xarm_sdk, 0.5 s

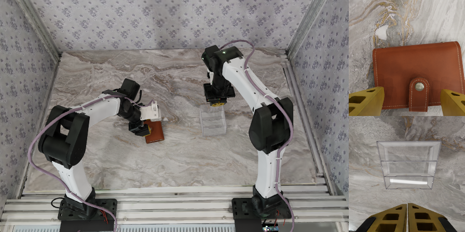R 353 -160 152, -1 -1 -100, 9 -100 1, 0. L 320 106 49, 6 -45 -89, -99 -10 -2, 52. Camera -166 -7 970, 50 0 -87, 0 -100 -1
right.set_servo_cartesian([353.0, -159.8, 151.9, 179.6, 0.7, 5.2])
right.set_gripper_position(0)
left.set_servo_cartesian([319.7, 105.8, 48.9, -178.9, -26.7, -84.8])
left.set_gripper_position(478)

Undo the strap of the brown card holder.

left.set_servo_cartesian([314.0, 103.3, 28.9, -180.6, -26.0, -83.5])
left.set_gripper_position(471)
